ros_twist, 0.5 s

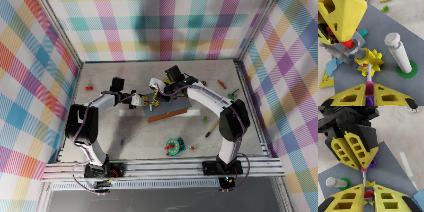R 343 33 174, 16 68 -71, 97 -23 0, 9. L 341 84 128, 9 -90 -43, -87 15 -48, 8. Camera -162 21 959, 49 -1 -87, -2 -100 -1

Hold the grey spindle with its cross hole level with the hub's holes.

right_twist: {linear: {x: 0.001, y: -0.001, z: 0.000}, angular: {x: 0.00, y: 0.00, z: 0.00}}
right_gripper: {position: 0.000}
left_twist: {linear: {x: -0.001, y: -0.002, z: 0.000}, angular: {x: -0.01, y: 0.00, z: 0.00}}
left_gripper: {position: 0.000}
